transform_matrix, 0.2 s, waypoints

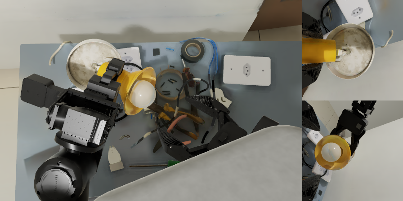R 310 -27 193, 68 68 -26, 64 -73 -25, 92. L 414 76 150, 57 -21 -79, 69 -39 60, 51. Camera 145 34 908, 26 -4 -96, -14 -99 0
right matrix: 0.357 0.636 0.684 0.310 -0.008 -0.730 0.683 -0.027 0.934 -0.249 -0.256 0.193; gripper: 0.092
left matrix: 0.439 0.694 0.571 0.414 0.895 -0.393 -0.210 0.076 0.079 0.604 -0.793 0.150; gripper: 0.051

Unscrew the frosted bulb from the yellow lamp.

right matrix: 0.358 0.636 0.684 0.310 -0.007 -0.731 0.683 -0.027 0.934 -0.249 -0.257 0.193; gripper: 0.091
left matrix: 0.441 0.693 0.571 0.414 0.894 -0.394 -0.213 0.076 0.077 0.604 -0.793 0.150; gripper: 0.010
